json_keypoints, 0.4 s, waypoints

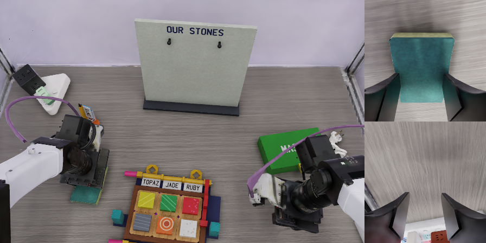R 217 -258 105, 4 27 -96, 99 -13 0, 47. L 337 246 16, 28 -4 -96, -13 -99 1, 55. Camera -11 2 861, 54 -1 -84, -1 -100 1
{"right": {"points": [213.3, -290.0, 220.8, 184.1, -253.9, 105.2, 250.8, -262.6, 105.2]}, "left": {"points": [302.7, 251.4, 130.8, 331.6, 208.7, 16.1, 341.8, 283.5, 15.6]}}

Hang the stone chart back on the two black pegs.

{"right": {"points": [209.0, -223.1, 219.1, 180.4, -186.0, 103.6, 247.5, -195.0, 103.9]}, "left": {"points": [303.5, 250.8, 144.9, 330.4, 193.6, 29.7, 344.8, 299.4, 30.0]}}
